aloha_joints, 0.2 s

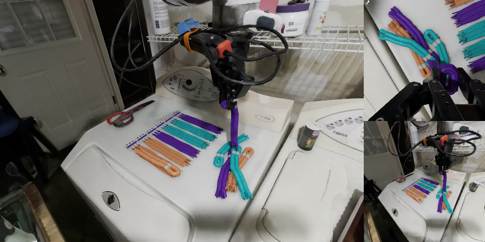R joints -3 17 -27 -94 8 109 -8, 572 -290 209, 0 1 -100, 40 92 1, 30. Camera 194 -488 446, 59 58 -57, 66 -75 -8
[-0.057, 0.290, -0.474, -1.641, 0.136, 1.908, -0.138, 0.34]

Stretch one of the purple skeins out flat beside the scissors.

[0.051, 0.223, -0.428, -1.717, 0.085, 1.933, -0.053, 0.00]
